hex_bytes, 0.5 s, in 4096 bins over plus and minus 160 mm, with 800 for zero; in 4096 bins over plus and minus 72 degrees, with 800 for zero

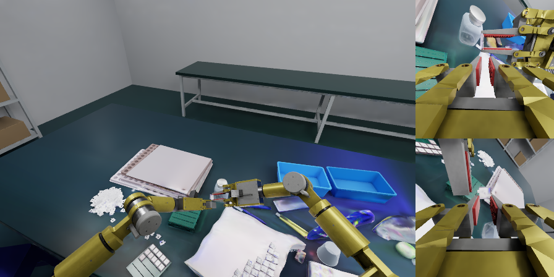R 37 672 566, -78 53 33, -4 -56 83, 19. L 13 676 525, 62 63 47, 78 -53 -32, 12. Base. Camera 809, 0 55 83, 100 0 0

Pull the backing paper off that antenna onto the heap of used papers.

7F28067FB7FA808804F0386D7C980580C802699D26800800800
